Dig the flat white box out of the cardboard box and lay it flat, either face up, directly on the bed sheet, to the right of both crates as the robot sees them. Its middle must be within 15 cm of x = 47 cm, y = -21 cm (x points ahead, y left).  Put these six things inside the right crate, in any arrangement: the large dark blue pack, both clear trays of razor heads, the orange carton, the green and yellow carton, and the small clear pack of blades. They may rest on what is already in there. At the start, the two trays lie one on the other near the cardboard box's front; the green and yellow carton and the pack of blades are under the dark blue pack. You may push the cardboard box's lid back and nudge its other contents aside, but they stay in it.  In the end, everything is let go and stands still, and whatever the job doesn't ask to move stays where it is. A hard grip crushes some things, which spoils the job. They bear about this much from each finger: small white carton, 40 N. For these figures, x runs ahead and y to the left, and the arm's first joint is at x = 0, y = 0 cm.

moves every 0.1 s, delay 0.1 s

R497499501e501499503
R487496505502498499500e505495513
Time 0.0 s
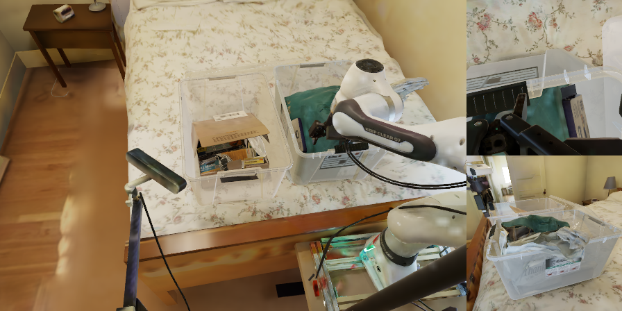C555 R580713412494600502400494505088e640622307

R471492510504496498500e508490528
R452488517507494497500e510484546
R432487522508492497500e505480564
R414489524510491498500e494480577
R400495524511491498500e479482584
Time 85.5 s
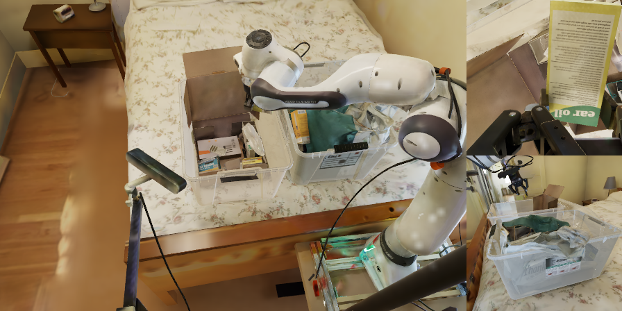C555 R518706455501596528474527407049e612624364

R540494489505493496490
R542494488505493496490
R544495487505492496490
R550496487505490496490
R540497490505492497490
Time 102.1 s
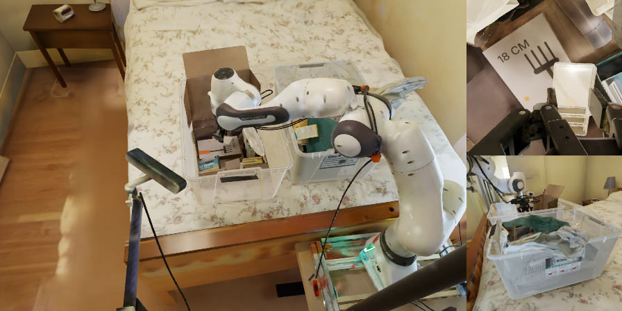C555 R490755452497600502462501407036e586655387

R502505497
R499505500
R497503502
R496501503
R496501503
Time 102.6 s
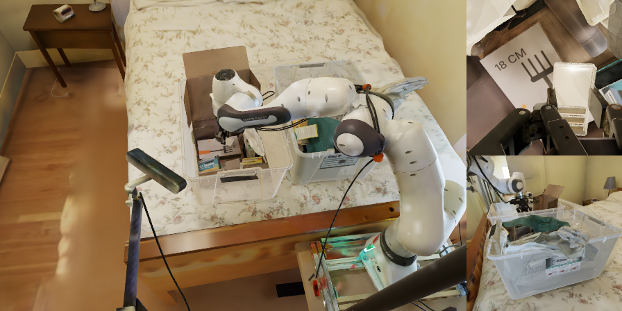C555 R491756451498600501462500407036e587653386

R496501502
R497501502
R497501502
R497502502
R497502502
R497501502
R497501502
R498500501
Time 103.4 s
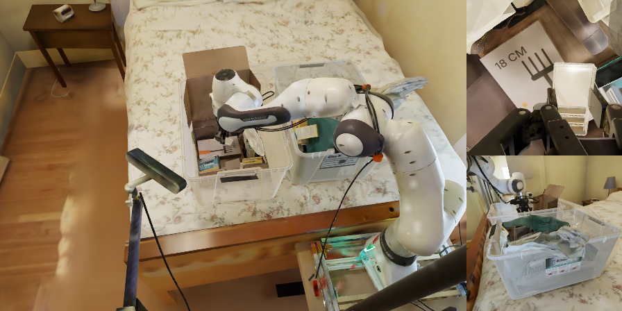C555 R491756451498600501461500408036e586654386

hold
hold
hold
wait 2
R505485498501504500490
R509471497502509501490
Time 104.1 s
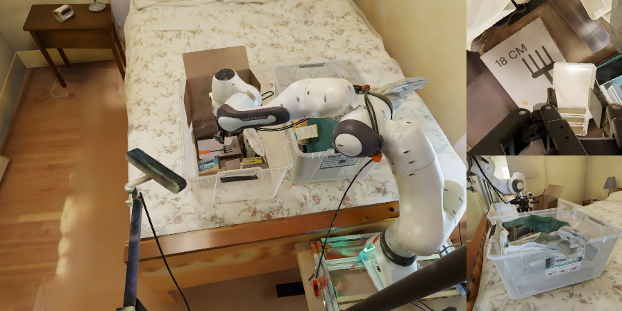C555 R490756451497600501461500408036e587654386

R515449495503515502490
R522432493504519502490
R531422490504522502490
R539420487504523501490
R548426486505525501490
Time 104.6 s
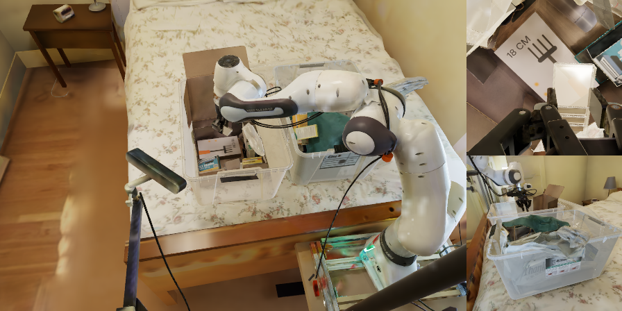C555 R490738453493600506443501418036e591645382

R555433487505526501490
R566447488505526501490
R574457490504526502490
R575472491504524502490
R572483492504521502490
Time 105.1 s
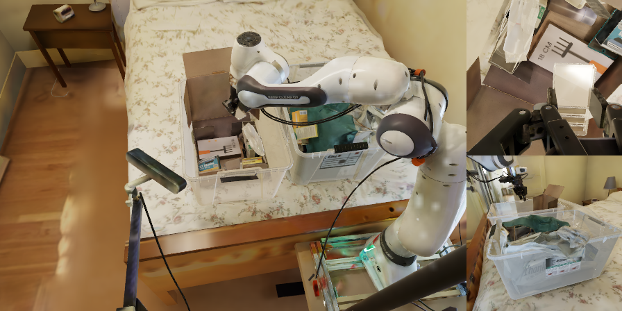C555 R505713452493599515420503440036e604630370

R568492493504518502490
R552498493503513502490
R552500495503512502490
R553501496504512502490
R559501498504514502490
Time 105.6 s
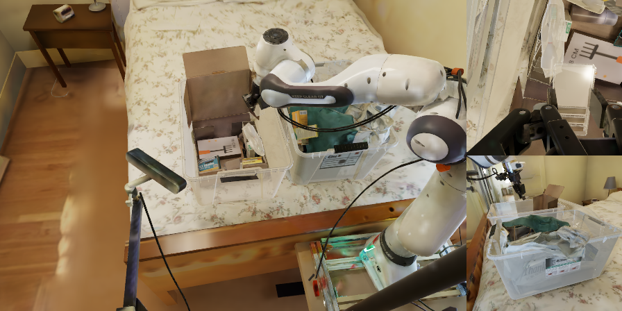C555 R523709452493598519409502458036e615622362

R550501497504511501490
R552499497504511501490
R552499497505511501490
R553500498505512501490
R545500497504509501490
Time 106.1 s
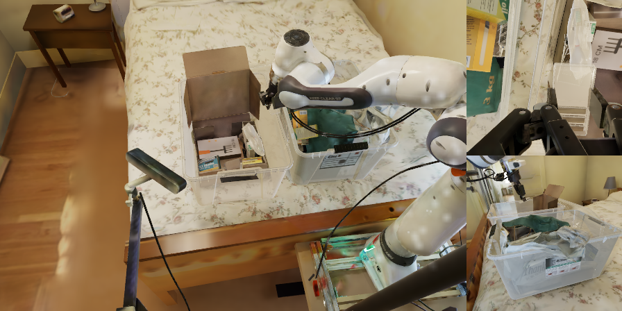C555 R537709454494597522404501472036e623618356

R541501496504508500490
R536501496504507500490
R533501496504506500490
R531502496503505500490
R528502496503504500490
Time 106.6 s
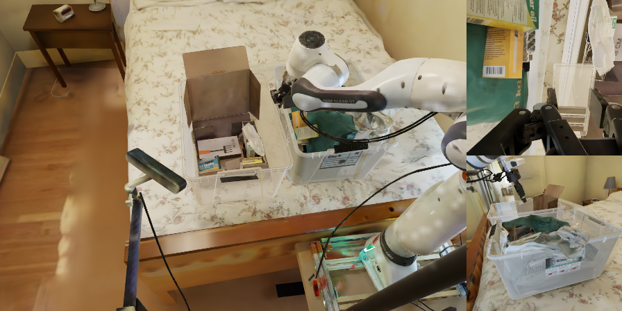C555 R548708455495597525402500482036e628617351

R526502497503504500490
R524502497503504500490
R523502497503503500490
R522502497503503500490
R521502496503503500490
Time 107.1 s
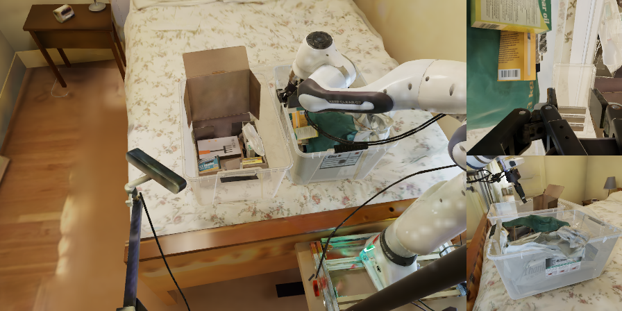C555 R552708455496596526401499487036e631616349

R518502496502502499490
R516502496
R514502496
R513502496
R513503496
R513503496
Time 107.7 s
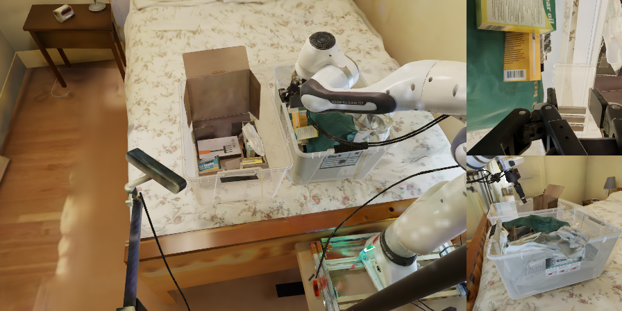C555 R554708455496596527401499489036e632616348

R511502496
R507501497
R504500498
hold
hold
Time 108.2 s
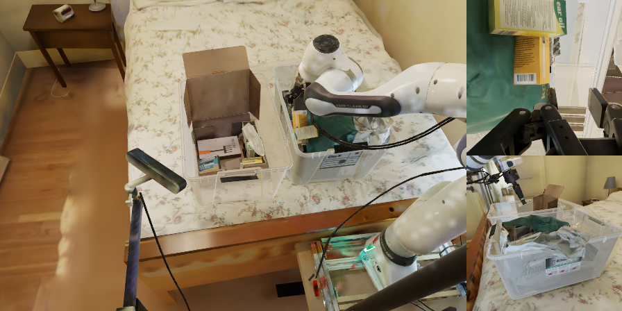C555 R558708454497596528401500489036e634616346

R498500502
R498500502
R498500502
R498500502
R498500502
R498500502
R498500502
R498500502
R501503502501492497490
R503505502501485494490
R505507501502478492490
R506508500502475490490
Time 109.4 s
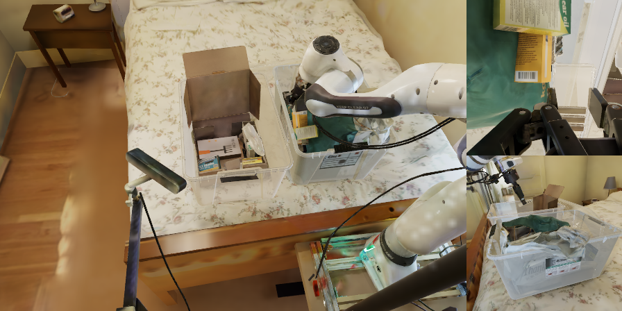C555 R558709454498596529402503482036e634616346

R508509499502473490490
R509509498502472490490
R510509498502472490490
R510509498502472490490
R510509497501472490490
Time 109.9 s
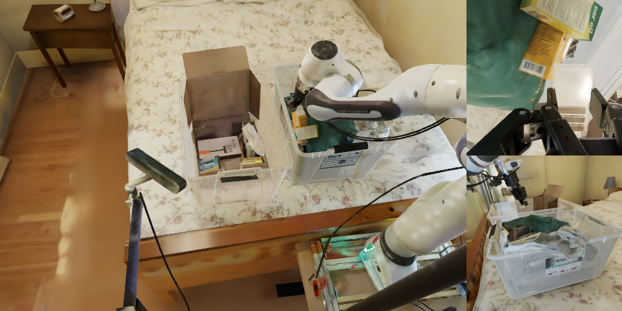C555 R561711455501595532413517453036e633616347

R510508496501472490490
R510508495502472490490
R509508494502472490490
R509508493502471490490
R509507493502471490490
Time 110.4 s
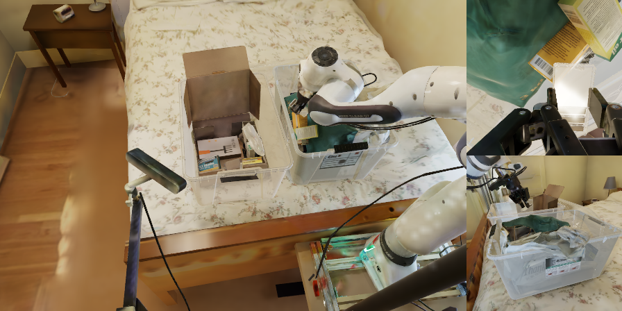C555 R564714456503594535436529429036e634616347

R510506493502471490490
R511506493501472490490
R510506492501472491490
R510507493502472491490
R509510494502471491490
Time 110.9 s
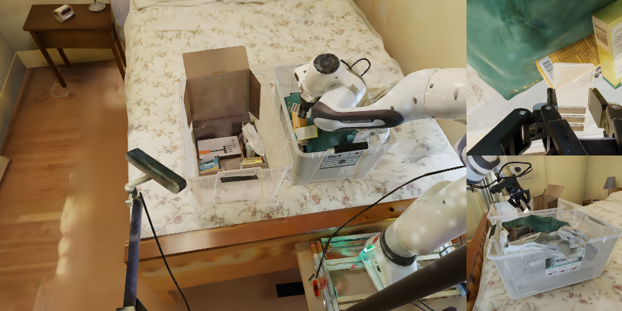C555 R567717457503592538467537413036e635616347

R509512495502471492490
R507515496501475494490
R505516498500480496490
R503515499500484497490
R500514500500487498490
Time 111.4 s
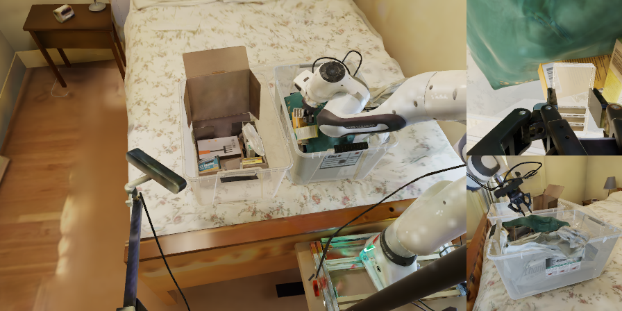C555 R569722458500591541497541409036e635616347

R499511499500490499490
R498511499500492499490
R499510499500493500490
R499510500500493500490
R499511500499493500490
